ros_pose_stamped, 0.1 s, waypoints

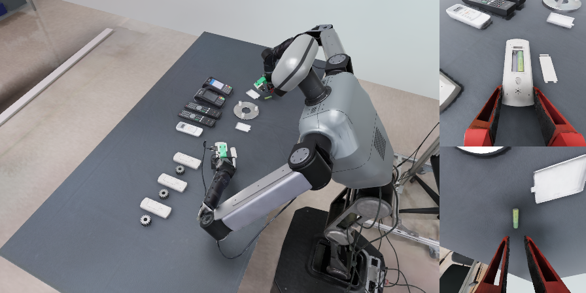R 307 -511 60, -11 -13 -99, 75 -66 0, 21. L 370 22 15, 36 -64 -68, -88 -48 -1, 49. Camera 25 835 1167, 26 -59 -76, -91 -40 0
right_pose: {position: {x: 0.3069, y: -0.5109, z: 0.0599}, orientation: {x: 0.908, y: 0.411, z: -0.075, w: 0.036}}
right_gripper: {position: 0.0211}
left_pose: {position: {x: 0.3699, y: 0.0217, z: 0.0151}, orientation: {x: 0.787, y: -0.466, z: 0.348, w: 0.203}}
left_gripper: {position: 0.0485}

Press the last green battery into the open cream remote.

right_pose: {position: {x: 0.3049, y: -0.5112, z: 0.0508}, orientation: {x: 0.906, y: 0.414, z: -0.078, w: 0.036}}
right_gripper: {position: 0.0230}
left_pose: {position: {x: 0.3709, y: 0.0256, z: 0.0130}, orientation: {x: 0.792, y: -0.464, z: 0.343, w: 0.199}}
left_gripper: {position: 0.0051}
